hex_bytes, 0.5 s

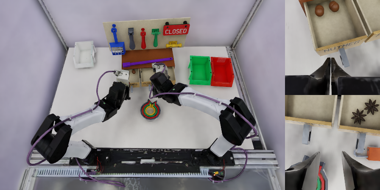R 64 834 494, -14 68 71, 98 0 19, 39. L -109 831 508, 20 42 88, 98 -1 -22, 0. Camera 957, -2 87 49, 100 3 0

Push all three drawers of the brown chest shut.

85F81B86F7847FF8778C28017FB800808802800FFF
